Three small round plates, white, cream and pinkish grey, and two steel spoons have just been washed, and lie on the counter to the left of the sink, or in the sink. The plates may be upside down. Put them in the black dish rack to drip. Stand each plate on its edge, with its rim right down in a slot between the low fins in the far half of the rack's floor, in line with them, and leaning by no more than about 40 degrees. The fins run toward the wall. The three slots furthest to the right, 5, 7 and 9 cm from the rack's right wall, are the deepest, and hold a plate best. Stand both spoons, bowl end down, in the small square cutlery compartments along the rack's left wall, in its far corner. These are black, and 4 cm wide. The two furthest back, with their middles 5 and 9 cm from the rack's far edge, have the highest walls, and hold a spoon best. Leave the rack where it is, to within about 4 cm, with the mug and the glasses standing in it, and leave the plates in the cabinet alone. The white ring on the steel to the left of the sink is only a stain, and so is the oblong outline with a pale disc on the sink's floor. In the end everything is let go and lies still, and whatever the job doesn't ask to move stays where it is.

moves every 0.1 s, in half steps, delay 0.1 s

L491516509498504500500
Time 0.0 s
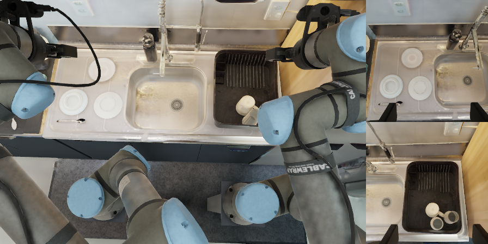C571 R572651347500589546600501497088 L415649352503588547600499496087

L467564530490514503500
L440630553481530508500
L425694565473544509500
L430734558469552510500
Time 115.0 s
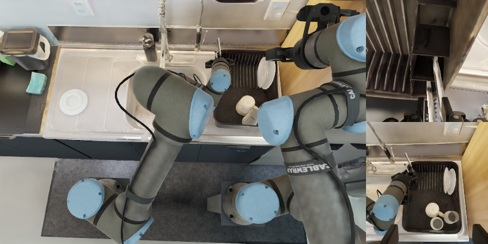C571 R572651347501589546600501497088 L544763417510570571401513501024

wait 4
L500498498
L499488492
L498478486
L496470484
L496470484
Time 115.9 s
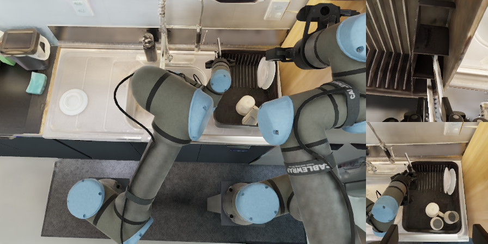C571 R572651347501589546600501497088 L544761416510570571401513501024

L496470484
L498468482
L498468482
L498476486
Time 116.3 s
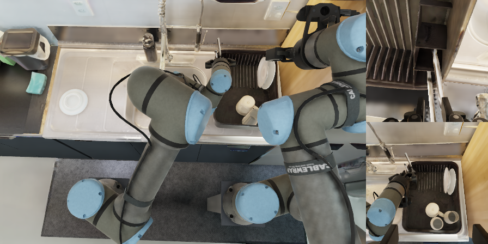C571 R572651347501589546600501497088 L543756413510570571401513501024

L499488494
L500496498
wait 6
L468482506500496498500
L393438517497482492500
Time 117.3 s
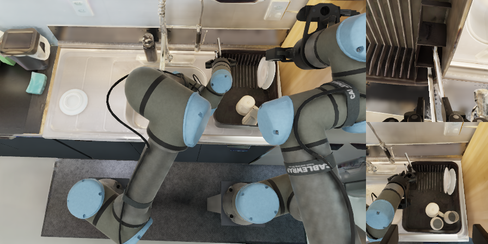C571 R572651347501589546600501497088 L543754411510570571401513501024

L295388520498466486500
L228360502498452482500
L314408492501468488500
L326418472501468488500
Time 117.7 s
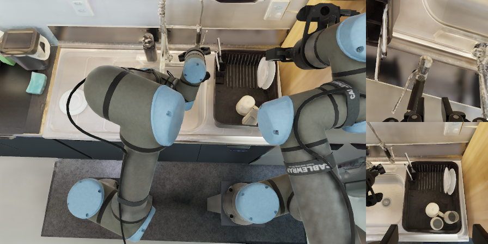C571 R572651347501589546600501497088 L507735413501570571404521480024

L336434457501470490500
L333432453501468490500
L427472474499486494500
L481494494
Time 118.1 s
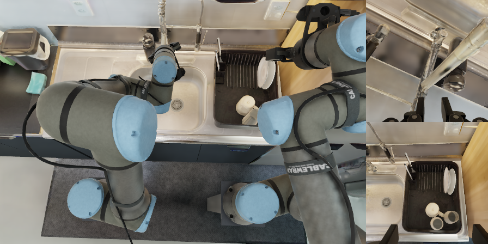C571 R572651347501589546600501497088 L480723406492570571411527464024

hold
hold
hold
L489506505498498500500
L459522515494490497500
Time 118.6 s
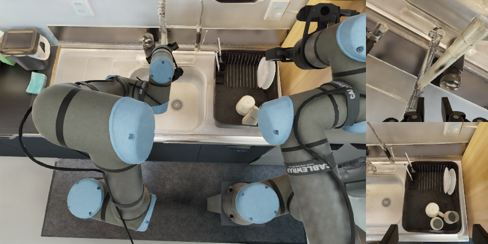C571 R572651347501589546600501497088 L478723405492571570411527463024

L413544528489478493500
L364564538482464488500
L323582539478454484500
L288596529474446481500
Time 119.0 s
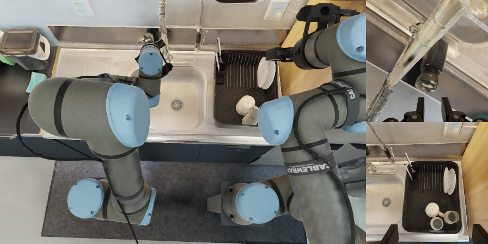C571 R572651347501589546600501497088 L460731410485577563420528447024

L262608512471438477500
L243614490471430473500
L236618462472424471500
L237618436474422469500
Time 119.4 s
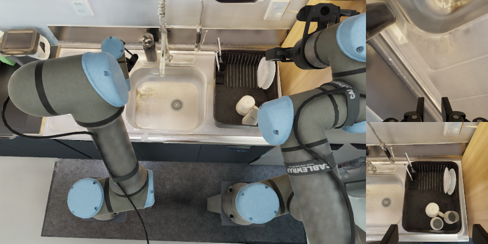C571 R572651347501589546600501497088 L416751411477589539453525415024

L250612410474422467500
L270604392478422466500
L297596379480424468500
L326586375484430470500
